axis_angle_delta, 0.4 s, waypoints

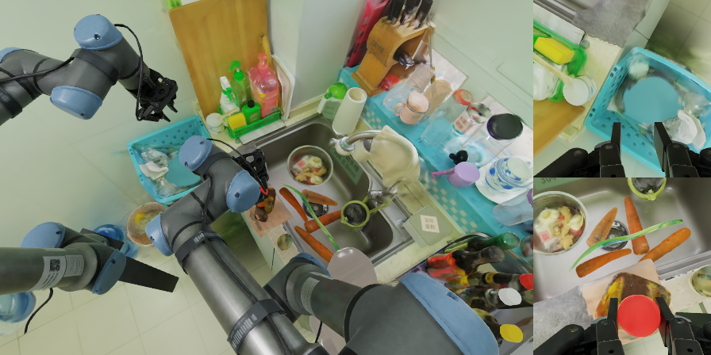R 340 -199 183, 23 -41 -88, -87 -50 0, 33. L 445 129 304, 20 -7 -98, -95 25 -21, 30. Camera 26 -315 945, 43 14 -89, 31 -95 0

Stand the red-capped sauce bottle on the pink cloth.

right position: -0.1 -0.1 -0.1; gripper: 5.8
left position: 0.0 0.0 0.0; rotation: -0.27 -0.04 0.96 0.1; gripper: 3.1
